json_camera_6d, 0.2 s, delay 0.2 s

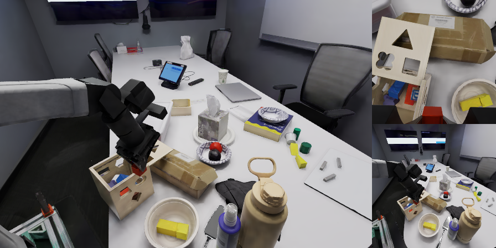R -137 121 521, 20 58 79, 85 30 -43, 26. Camera 561, -4 -85 -52
{"arm": {"position": [-0.137, 0.121, 0.521], "rotation": [0.485, -0.759, 0.435, 0.852, 0.298, -0.430], "gripper": 0.026}}

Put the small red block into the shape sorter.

{"arm": {"position": [-0.222, 0.110, 0.546], "rotation": [0.696, -0.662, 0.280, 0.639, 0.391, -0.662], "gripper": 0.019}}
